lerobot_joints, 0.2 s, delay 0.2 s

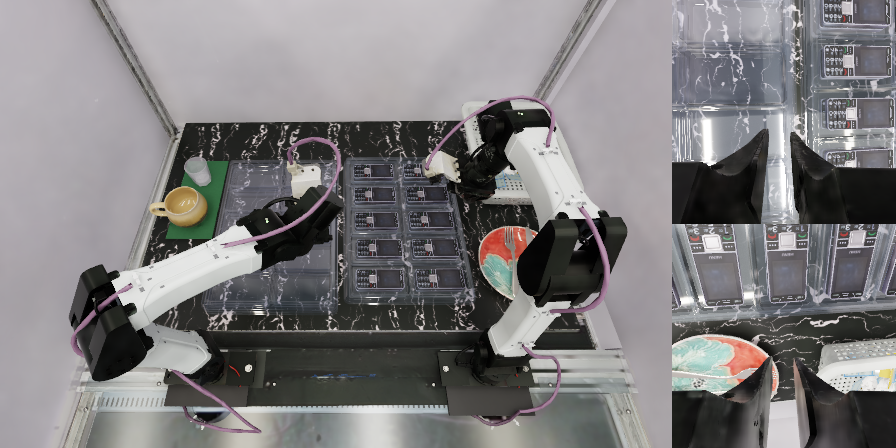R joints 2 104 98 -78 -15 -87, 356 -283 176, 11 26 -96, 99 -1 12, 14. L joints -52 82 66 -34 -32 -42, 277 63 182, 76 -10 -64, -2 -99 13, 16. Camera -122 9 856, 51 2 -86, 1 -100 -2
{"right_j1.pos": 2.0, "right_j2.pos": 103.5, "right_j3.pos": 98.2, "right_j4.pos": -78.2, "right_j5.pos": -15.1, "right_j6.pos": -87.5, "right_grip.pos": 17, "left_j1.pos": -51.8, "left_j2.pos": 82.0, "left_j3.pos": 65.7, "left_j4.pos": -34.0, "left_j5.pos": -32.0, "left_j6.pos": -42.3, "left_grip.pos": 19}

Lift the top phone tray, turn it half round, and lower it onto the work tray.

{"right_j1.pos": 2.1, "right_j2.pos": 103.8, "right_j3.pos": 98.7, "right_j4.pos": -78.1, "right_j5.pos": -15.1, "right_j6.pos": -87.5, "right_grip.pos": 18, "left_j1.pos": -51.4, "left_j2.pos": 80.9, "left_j3.pos": 65.4, "left_j4.pos": -35.9, "left_j5.pos": -32.2, "left_j6.pos": -41.5, "left_grip.pos": 18}
